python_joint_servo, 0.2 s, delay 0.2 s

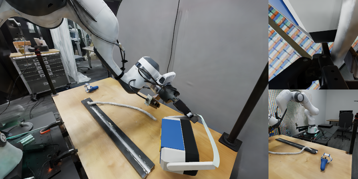R joints -2 46 -16 -93 -75 118 89, 623 -379 178, -9 -93 -37, 73 19 -66, 24. Camera 242 -482 486, 56 68 -47, 77 -64 -2
arm.servo_j([-0.036, 0.801, -0.281, -1.624, -1.305, 2.066, 1.548])
arm.gripper.move(0.024)

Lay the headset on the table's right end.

arm.servo_j([-0.099, 0.996, -0.286, -1.434, -1.347, 2.169, 1.518])
arm.gripper.move(0.000)
